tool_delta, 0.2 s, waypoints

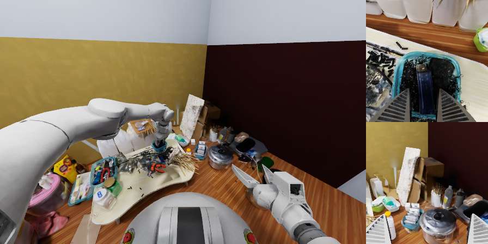R 287 436 299, 1 35 94, 100 -1 -1, 119. L -180 618 633, -24 95 22, 68 0 73, 41. Base. Camera 706, 0 55 84, 100 0 0

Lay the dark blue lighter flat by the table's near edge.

R500500500500500500500 L499500503500500500501
